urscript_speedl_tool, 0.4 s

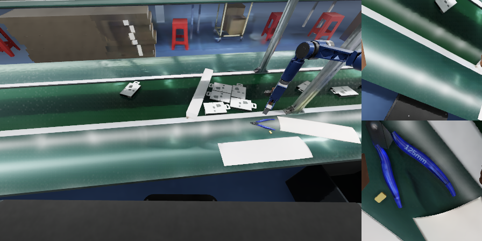R 482 595 572, 0 100 0, 59 0 81, 75. L -481 7 262, 0 83 56, 83 -31 46, 75. Base. Camera 684, 0 77 64, 100 0 0

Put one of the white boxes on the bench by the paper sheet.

speedl(in_tool([0.000, 0.000, 0.000, 0.00, 0.00, 0.00]), a=5) # right
rq_move(1) # right
speedl(in_tool([0.000, 0.000, 0.000, 0.00, 0.00, 0.00]), a=5) # left
rq_move(0) # left
set_base([0.049, 0.004, 0.083])
